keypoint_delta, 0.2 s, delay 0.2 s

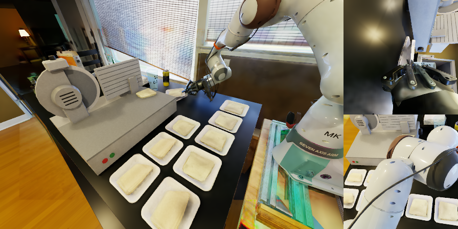R 75 428 860, -91 41 -2, -41 -91 5, 8. Camera 473, -2 59 80, 100 4 0

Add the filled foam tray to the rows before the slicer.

R506486500489478502497485500
